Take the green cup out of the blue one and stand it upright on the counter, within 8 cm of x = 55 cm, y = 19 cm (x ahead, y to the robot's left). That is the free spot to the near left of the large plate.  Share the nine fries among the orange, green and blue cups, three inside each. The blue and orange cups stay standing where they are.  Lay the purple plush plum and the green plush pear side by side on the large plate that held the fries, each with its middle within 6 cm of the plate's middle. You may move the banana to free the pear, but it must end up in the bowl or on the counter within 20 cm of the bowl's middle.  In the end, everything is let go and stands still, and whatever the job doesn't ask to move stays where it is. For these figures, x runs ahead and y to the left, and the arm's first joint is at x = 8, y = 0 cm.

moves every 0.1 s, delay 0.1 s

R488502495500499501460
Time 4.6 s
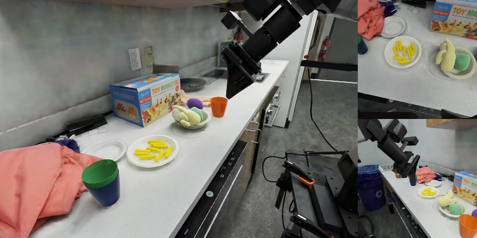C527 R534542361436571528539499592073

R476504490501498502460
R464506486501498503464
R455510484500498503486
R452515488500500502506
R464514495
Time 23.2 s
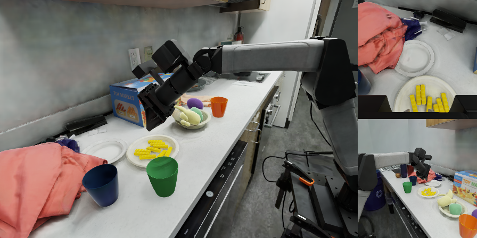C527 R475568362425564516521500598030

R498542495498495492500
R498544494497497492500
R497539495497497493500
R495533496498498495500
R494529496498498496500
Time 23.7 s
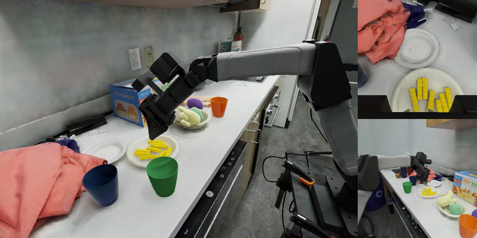C527 R476575362428568513517500598030

R494528496498498496500
R495527496498498496500
R495527496498498495500
R496525497498499495500
R498518498498499496500
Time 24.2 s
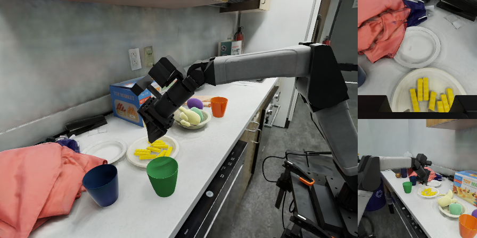C527 R475579362429569512517500599030

R499506498
R500495498
R501492499
R501492499
R501493500
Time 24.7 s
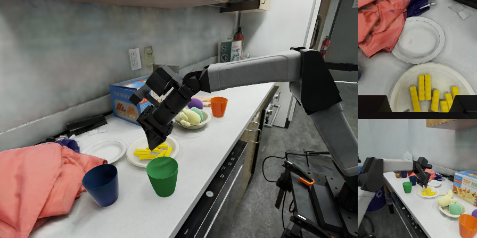C527 R475584361431572510516501599030

R501493500
R501493500
R501493500
R501493500
R500493500
R500493500
R500494500
R501496500
R501498499
R501498499
R501498500
R501498500
R496504497501499503500
R492510495501498505500
R492512494501498505500
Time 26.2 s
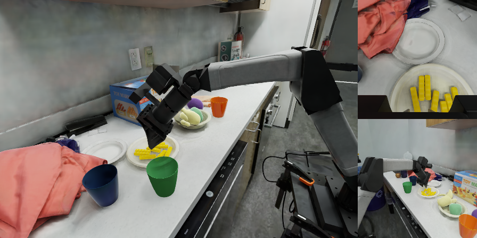C527 R475583361431571511516501599030

R489516495502498506500
R488515495502498506500
R489511496502498506500
R489508498502499506500
R490507499502499506500
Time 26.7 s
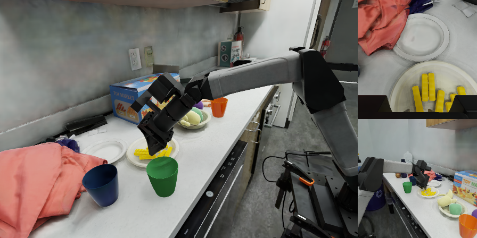C527 R474588360429570510515501599030

R492508498501499505500
R493510498501499504500
R494510497501499503500
R495510497501499503500
R495509497
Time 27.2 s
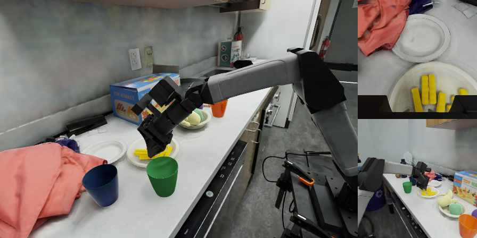C527 R473590360428568511515501599030

R496508497
R495505497
R495505498
R496505497
R496505497
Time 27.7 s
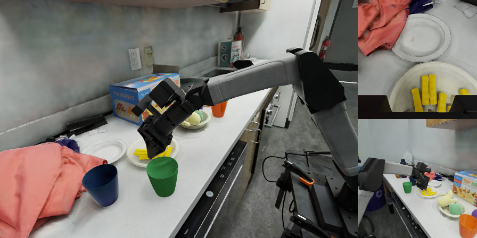C527 R473591360427568511515500599030

R497505497
R498503499
R498501501
hold
hold
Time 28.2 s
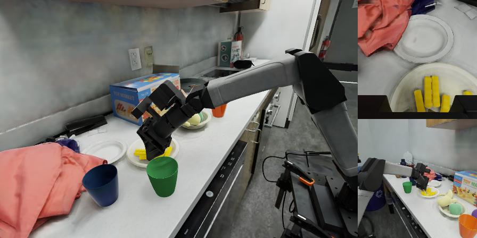C527 R472592359426566510514500599030

R501502501
R501502501
R501502501
R501502500
R501502500
R501502501
R501502500
R501502500
R501502500
R501502500
R501502500
R501502500
R501502500
R501502500
R501502500500500499485
R501502500500500499485
R501502501500500499495
R501502500
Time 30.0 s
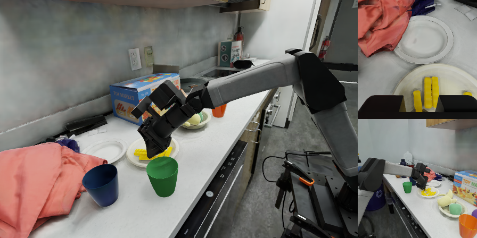C527 R472592359426566510514500599012

R501502500
hold
hold
R501502500500500500486
R501502500500500500486
R501502500500500500491
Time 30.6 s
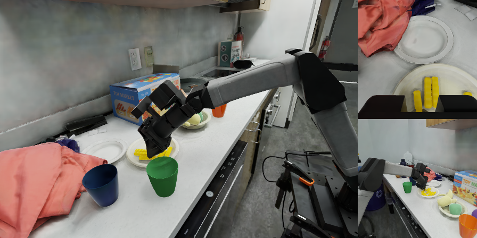C527 R472592359426566510514500599009

R501501500500500500491
R501501500500500500491
R500486500
R499471501
R499446500501500503491
R497422500501500506491
R503413489502499505491
R512411477501498502491
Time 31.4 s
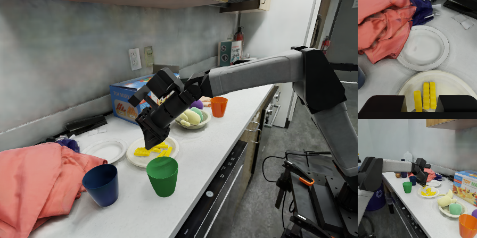C527 R471580360425565511514500599009

R526431457500496494491
R537450440499494487491
R543476435498494482491
R545493441498496479491
R541507456498499479491
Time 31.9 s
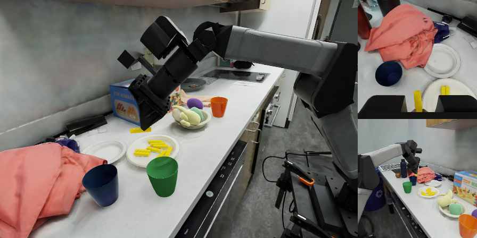C527 R476556341426568502502499600009

R536513467499501480491
R524522481500503482491
R516529489500504483491
R509526496500505487491
R506517500501505492491
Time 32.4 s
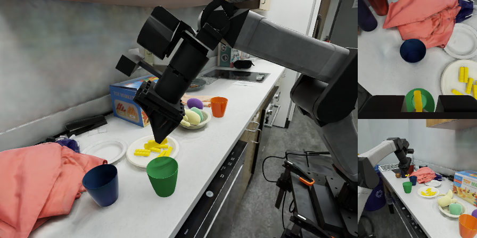C527 R486558328440580498497501600009

R503507501501504496491
R500502501501504499491
R499502501501504499491
R498501501501504500491
R498501500
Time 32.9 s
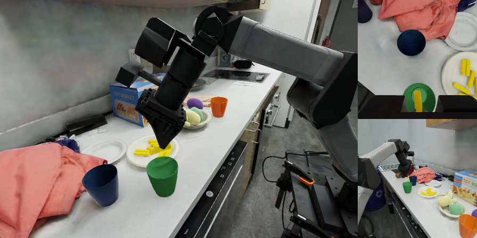C527 R488561328444583499499501600009

R498502499
R498502500
R498502500
R498502501
R498501501
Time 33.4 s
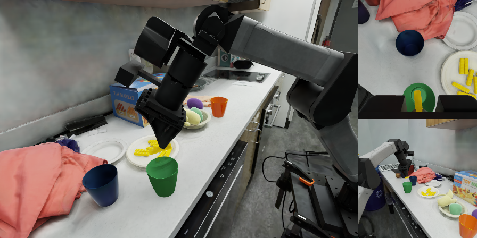C527 R488561328444583501502500600009

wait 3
R499498500
R499498500
R499498500
R499498500
R499498500
R499498500
R499498500
R499498500
R499498500
hold
R496508500500499499491
R493517500500500497491
R493525500500500495491
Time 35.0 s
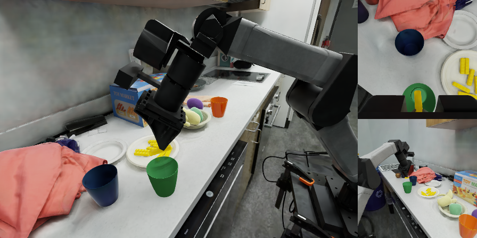C527 R487562328445583501502500600009

R493531500500500493491
R497532500499500493491
R499531500499500493491
R501530500499499493491
R501528500500499493491
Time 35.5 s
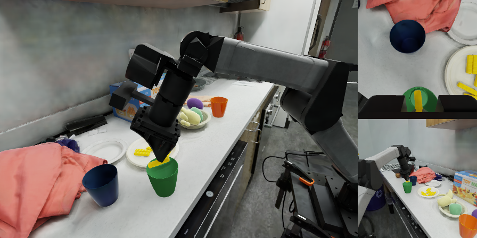C527 R486571328451587501502500600009

R500527500500500493491
R501529500500500492491
R502525500499500493491
R503518500499500495491
R503511500500500496491
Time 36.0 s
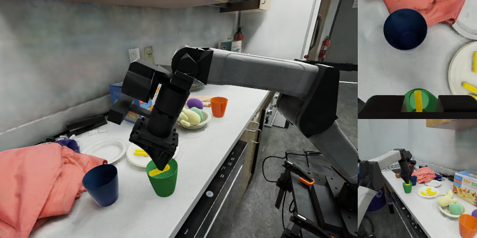C527 R485577328455589501502500600009

R503510500500499497491
R503509500500499497514
R503509500500500497513
R503508500500500497513
R503507500
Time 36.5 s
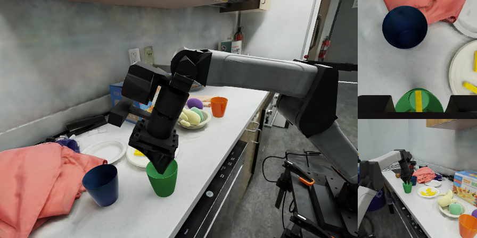C527 R486578328456590501502500600024

R502506500
R502505500
R501503500
R501486500500500503500
R501470500500500507500
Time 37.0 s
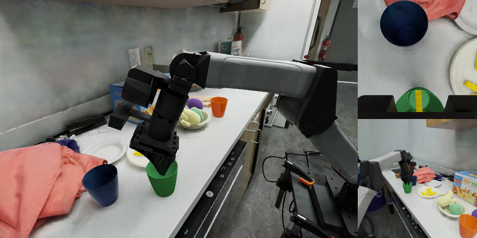C527 R486579328458591501502500600022

R500444503500500515500
R498419505500500523500
R487420527501501527523
R475426549502501531523
R466446568502502530513
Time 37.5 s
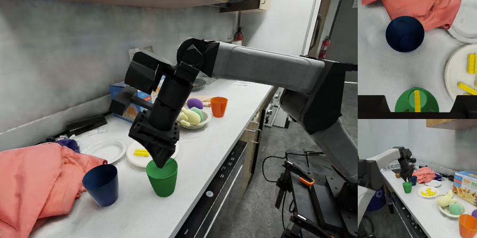C527 R484571331449586501503500600040

R461465575503502527500
R462485567502500522500
R460497557502497519500
R464520539500495512500
R470539526499495505500
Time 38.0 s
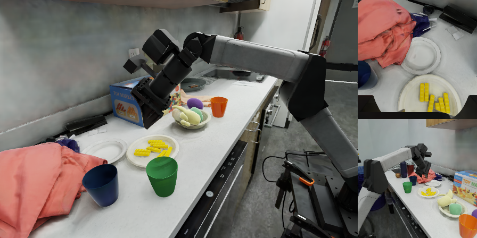C527 R473564362428569509512499599045

R480540511498495500500
R486534503498495499500
R490522499499496500500
R493513498499496501500
R494504498500497502500
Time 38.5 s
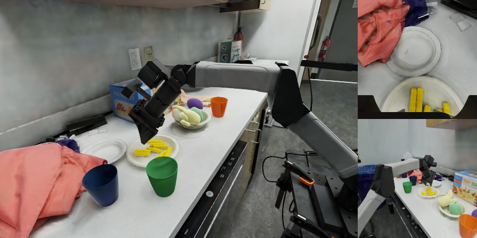C527 R468581368431572506510502599045

R494500498500497502500
R495498498500497502500
R496499498500498502500
R496497498500498502500
R496495498500498502500
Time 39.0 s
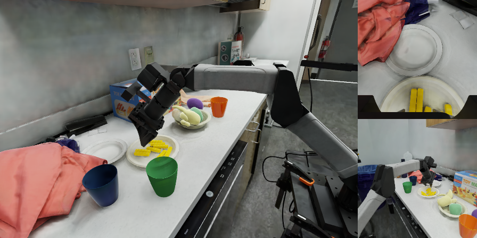C527 R468583368431572505510502600045

R498495499
R498495499
R498495499
R498496500
R498496501
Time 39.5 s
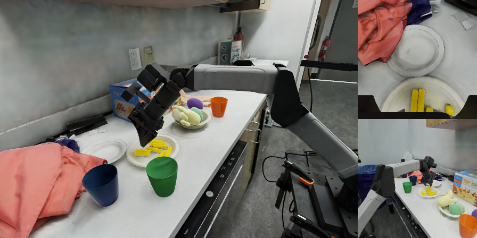C527 R468583367431572504508502600045

R499496501
R499498500
hold
hold
R492506500501500503500
R485511499502499506500
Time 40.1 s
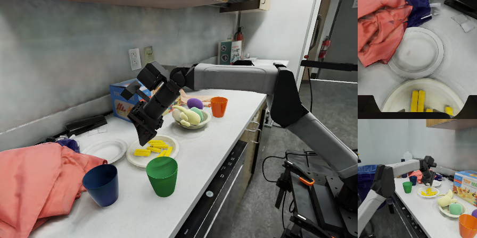C527 R467582367430571504508502600045

R486513499501499505500
R489517497501499504500
R489513496501499504500
R491512495501499503500
R494510494
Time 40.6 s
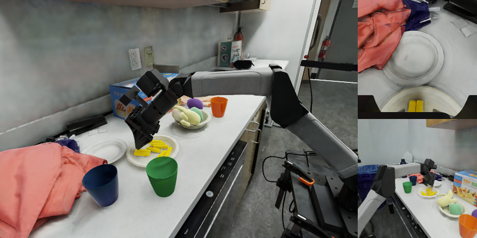C527 R462587369426567505508501600045

R496511494
R499516494
R501515494
R502513494
R502513494
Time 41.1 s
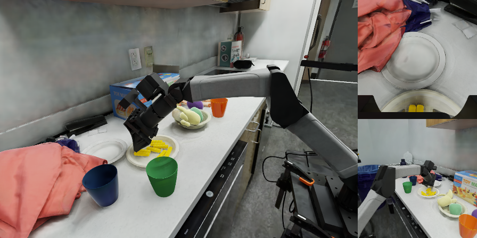C527 R461588369424565506507500600045

R503517494
R503513493
R502507494
R502503494
R502504494
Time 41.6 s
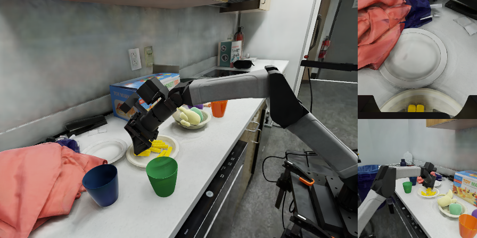C527 R461592369424565506507500600045

R503505493
R504505493
R504503494
R502498496
R503497497
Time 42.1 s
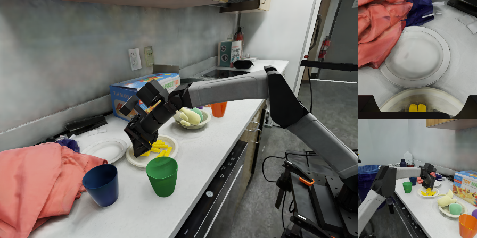C527 R460593368424565505507500600045

R504497497
R504498498
R504498498
R503498498
R503498499
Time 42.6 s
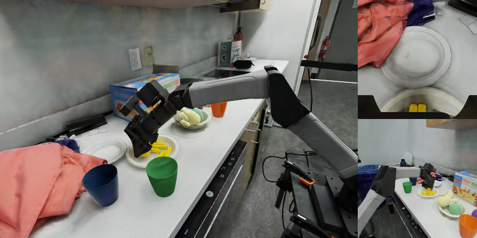C527 R460593367424565505506500600045

R503498500
R503498500
R503498500
R502498501
R502498501
R501498502
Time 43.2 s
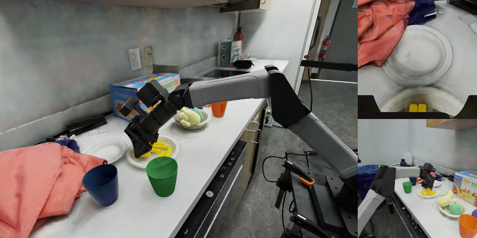C527 R461593367425566505506500600045

R500498502
R499498502
R499498502
R499498502
R499498502
R499498502500500500465
R499498502500500500465
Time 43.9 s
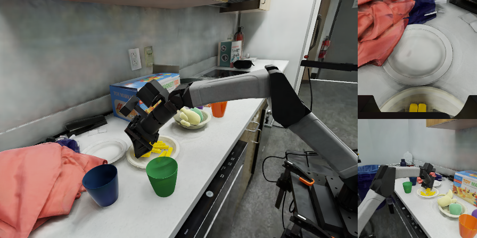C527 R461593366425566504506500600039

R499498502500500500478
R498498502500500501491
R497498502500500501491
R497498502500500501491
R495484502501500503490
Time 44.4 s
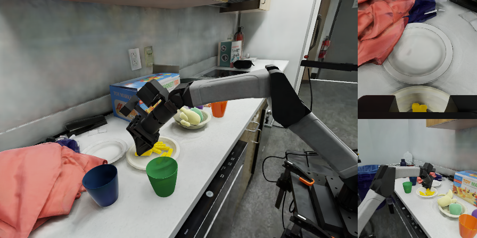C527 R462593366426567504506500600020

R495472502501500505490
R496453500502500507490
R498439499502500509490
R506430489502500508490
R514426479502499507490
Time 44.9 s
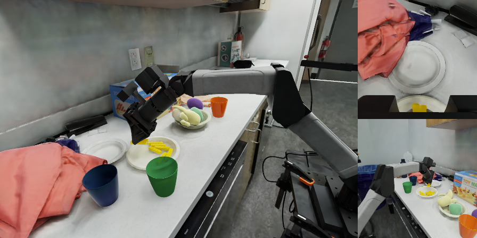C527 R460580367421562506506499600020

R527440460501499500490
R534455443500498495490
R538477433499498490490
R541497433498499486490
R540514444498500483490
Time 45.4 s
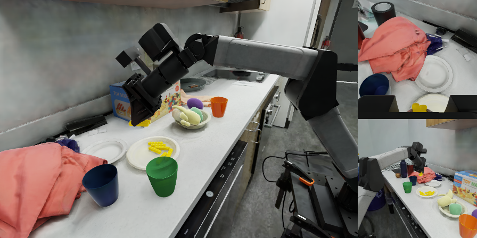C527 R468556349419559502501498600020

R537522455498502482490
R532524467499503483490
R530522472499503485490
R524520482500503488490
R518518489500503491490
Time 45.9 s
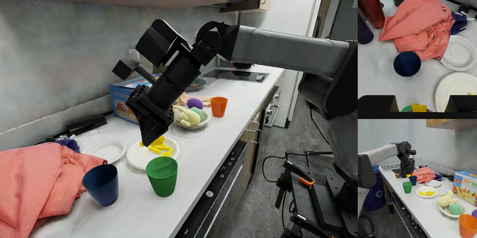C527 R479560330431572499499501600020

R512513496501503494490
R508509500501502496490
R506505500501502498490
R504504499
R504504499
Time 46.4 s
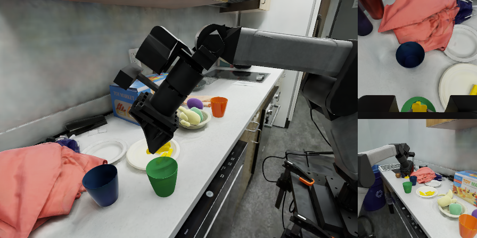C527 R482563329435576499500501600020

R504504499
R502502499
hold
R498498500
R498498500
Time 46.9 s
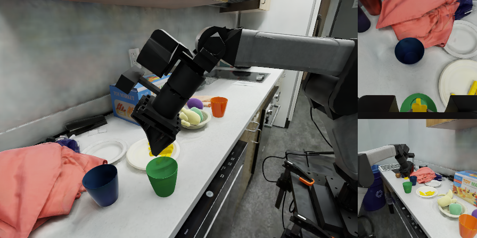C527 R483564328437577501502501600020

R498498500
R498499500
R498499500
R498499500
R497499500
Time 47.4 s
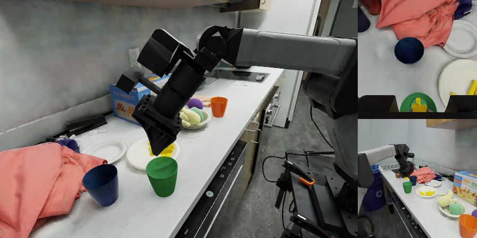C527 R484564328437577501502500600020

R497499500
R498499500
hold
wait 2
R497509500500499502490
R495518499500499504490
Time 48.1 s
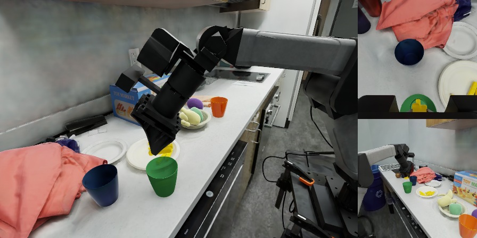C527 R483564329436576501502500600020

R495523499500499503490
R492521499500499504490
R490515499500499504490
R493513499500499504490
R495510499500499503490
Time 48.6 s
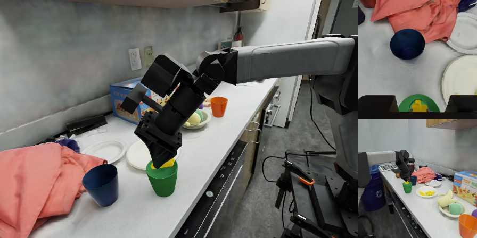C527 R483574328436577501502500600020

R496510499
R497505499
R497501499
R498498499
R499497499
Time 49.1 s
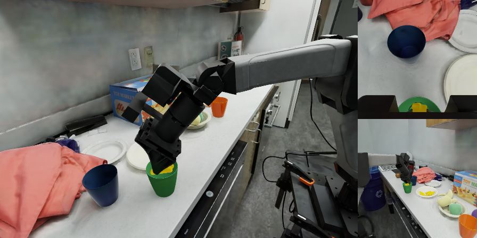C527 R482578329435576501502500600020

R500497499500499500515
R501498499500499500515
R501499499500500500512
hold
hold
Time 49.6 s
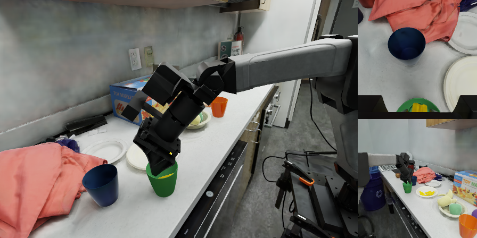C527 R482578329434575501502500600034

hold
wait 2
R501486500
R502470500500500502500
R501448505501497505493
R501434510502494508493
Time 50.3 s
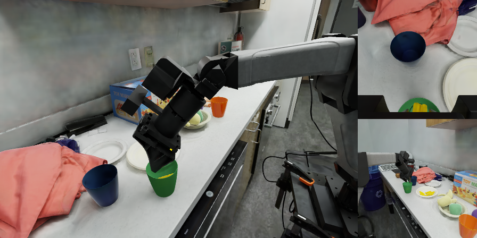C527 R481573328432574501501500600032

R505452522506485507500
R508477531510476503500
R511503540513470499500
R508516541514465497500
R506520536514462497500
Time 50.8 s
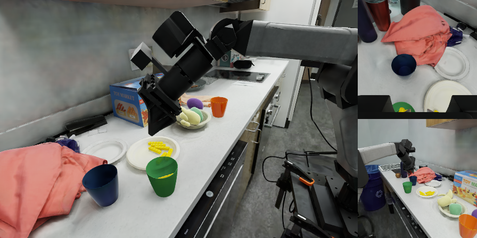C527 R481555339424564494484490598026

R504522531514460498500
R501529530513458498500
R499538531512458496500
R501555528508461491500
R504567523504465487500
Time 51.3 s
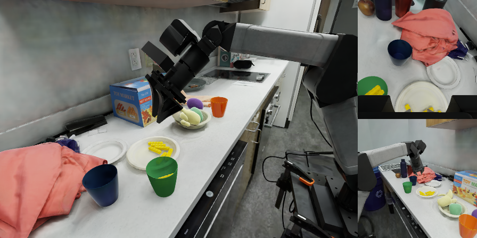C527 R481556355428565475446471579026

R508572510499473484500
R510569500495481483500
R512556495493488485500
R509542494493493488500
R506528496495495492500
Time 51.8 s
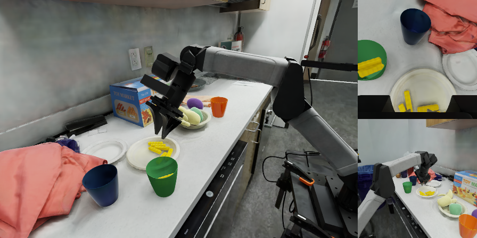C527 R482575360446574461426479563026

R503521498496497494500
R503519499496498495500
R503521499496498495500
R503522499496498495500
R503522499496498495500
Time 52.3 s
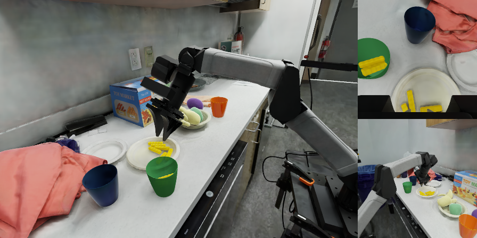C527 R482576360447575459424480562026

R503522499496499494500
R503519499497499495500
R502510500498500497500
R500497501
R499492501
